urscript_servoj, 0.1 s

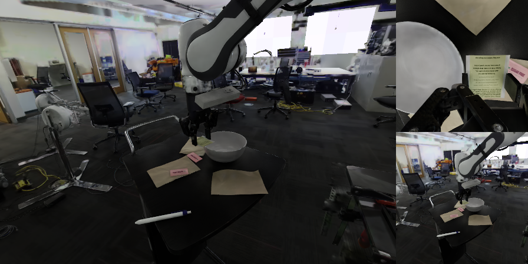R joints 5 32 -10 -100 4 131 21, 662 -49 114, -2 -2 -100, 46 88 -3, 53. Camera 417 452 401, 41 -81 -42, -90 -44 -5
servoj([0.0934, 0.5560, -0.1814, -1.7421, 0.0761, 2.2903, 0.3582])
rq_move(101)

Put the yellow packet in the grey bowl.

servoj([-0.0258, 0.4948, -0.1855, -1.8451, 0.1120, 2.3464, 0.1762])
rq_move(148)
